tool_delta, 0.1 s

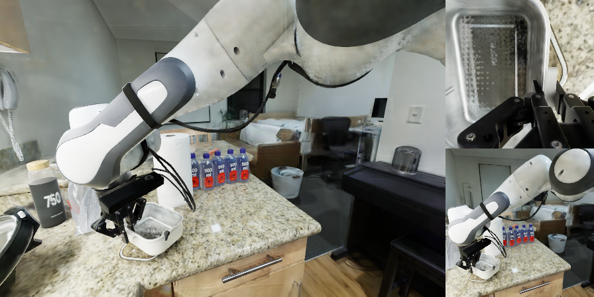R -263 341 402, 5 100 8, -54 9 -84, 16. Camera 401, 0 24 97, 100 2 0

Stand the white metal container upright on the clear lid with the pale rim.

R500500500500501500484
